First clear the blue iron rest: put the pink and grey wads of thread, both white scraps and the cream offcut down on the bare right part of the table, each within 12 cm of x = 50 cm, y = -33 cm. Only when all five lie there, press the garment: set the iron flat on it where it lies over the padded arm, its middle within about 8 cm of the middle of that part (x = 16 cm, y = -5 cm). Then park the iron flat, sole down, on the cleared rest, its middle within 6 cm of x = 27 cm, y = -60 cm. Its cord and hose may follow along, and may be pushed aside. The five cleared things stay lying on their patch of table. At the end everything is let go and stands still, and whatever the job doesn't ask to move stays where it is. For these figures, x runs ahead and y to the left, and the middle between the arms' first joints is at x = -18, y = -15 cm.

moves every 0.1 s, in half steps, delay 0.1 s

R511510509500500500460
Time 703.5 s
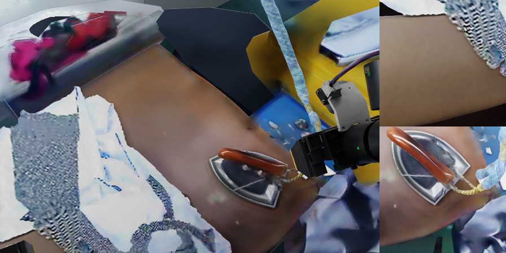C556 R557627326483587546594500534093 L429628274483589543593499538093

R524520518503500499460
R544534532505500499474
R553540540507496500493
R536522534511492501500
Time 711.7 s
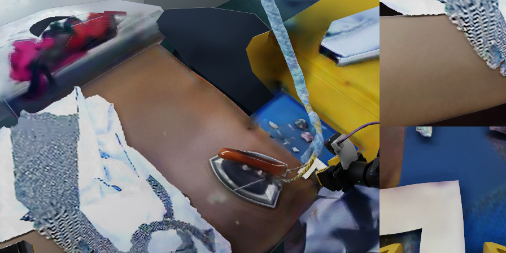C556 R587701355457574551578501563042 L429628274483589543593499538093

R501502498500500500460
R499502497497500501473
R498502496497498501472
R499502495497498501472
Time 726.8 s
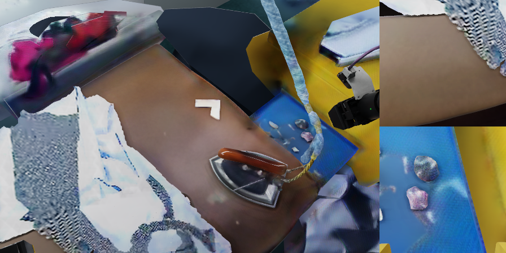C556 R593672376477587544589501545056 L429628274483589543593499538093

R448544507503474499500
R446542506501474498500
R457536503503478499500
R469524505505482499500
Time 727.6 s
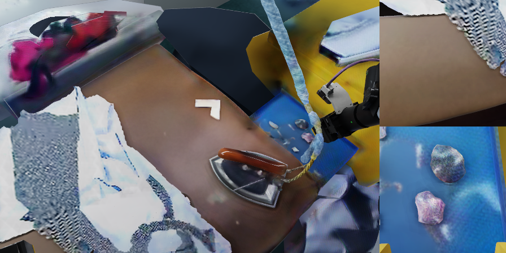C556 R587686377473588539584502554056 L429628274483589543593499538093

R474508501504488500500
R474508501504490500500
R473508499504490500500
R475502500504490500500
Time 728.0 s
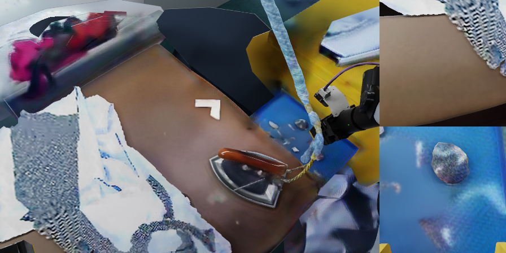C556 R587689377473588538584502555056 L429628274483589543593499538093

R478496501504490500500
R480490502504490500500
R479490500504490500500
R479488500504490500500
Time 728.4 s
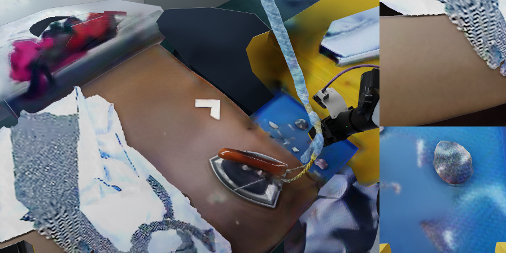C556 R586690377473588538583502555056 L429628274483589543593499538093

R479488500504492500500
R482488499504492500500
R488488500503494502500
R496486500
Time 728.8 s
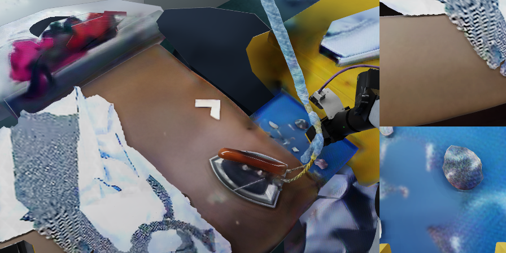C556 R584690377471588538581502558056 L429628274483589543593499538093

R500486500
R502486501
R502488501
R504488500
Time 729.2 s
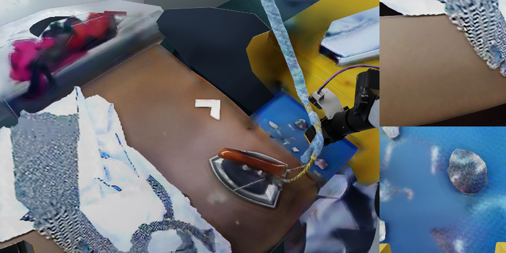C556 R583690377470588538581502559056 L429628274483589543593499538093

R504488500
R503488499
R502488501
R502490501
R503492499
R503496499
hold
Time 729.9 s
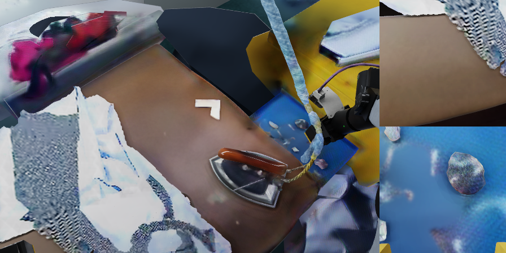C556 R583689377470587539581501559056 L429628274483589543593499538093

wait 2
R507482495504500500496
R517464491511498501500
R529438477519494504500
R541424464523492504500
